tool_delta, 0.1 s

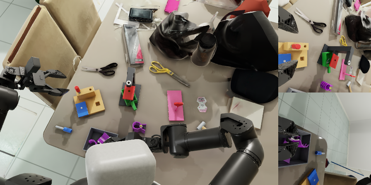R -140 1078 235, -90 42 9, 10 0 100, 14. L -319 975 496, 72 66 24, 31 0 -95, 65. Camera 1164, 1 91 42, 100 -1 0

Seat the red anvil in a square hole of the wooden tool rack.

R502518497503503498499 L500500500500500500501
